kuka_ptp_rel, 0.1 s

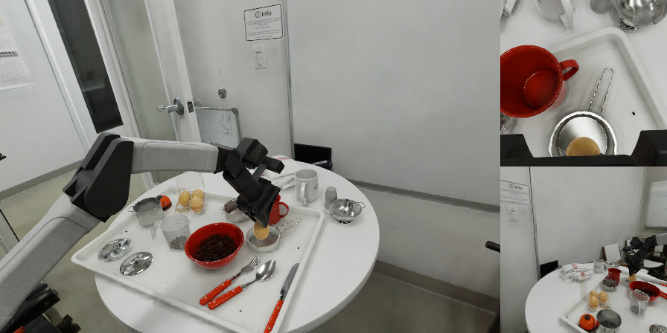R joints -15 152 129 -36 0 0, 568 -157 84, 50 -14 -86, -27 -96 0, 35. Camera 46 -511 560, 74 51 -43, 52 -85 -12

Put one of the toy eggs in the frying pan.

PTP_REL {A1 -0.06, A2 0.18, A3 -0.04, A4 0.27, A5 -0.16, A6 0.04}
GRIP(23.7)
